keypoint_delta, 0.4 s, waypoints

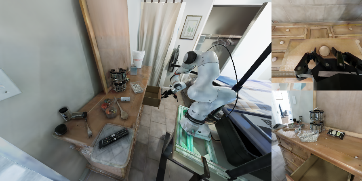R 426 700 961, -66 73 18, -25 1 -97, 66. Camera 801, 2 54 84, 100 -4 0

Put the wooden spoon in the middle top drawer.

R494500500494496499496495499
